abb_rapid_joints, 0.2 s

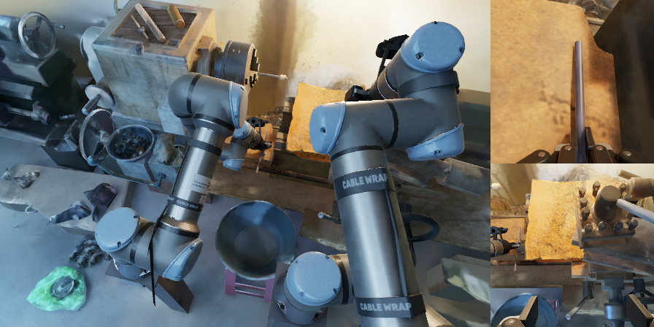R joints -72 -53 -113 -78 81 16, 370 -313 420, 47 -1 -88, 0 -100 2, 88. L joints -97 -154 -102 13 79 -13, 661 -10 -206, 42 -24 -87, 1 -96 27, 10. Camera -215 -136 960, 55 13 -83, 24 -97 0
T_ROB_R: MoveAbsJ [-71.7,-52.8,-112.8,-77.9,80.7,15.5], vmax, fine, tool0;
T_ROB_R: g_MoveTo 87.5;
T_ROB_L: MoveAbsJ [-96.5,-153.7,-102.0,12.7,78.7,-13.3], vmax, fine, tool0;
T_ROB_L: g_MoveTo 10.5;

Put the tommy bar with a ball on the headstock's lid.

T_ROB_R: g_MoveTo 87.6;
T_ROB_L: MoveAbsJ [-96.1,-150.5,-105.2,12.7,78.5,-12.8], vmax, fine, tool0;
T_ROB_L: g_MoveTo 0.0;
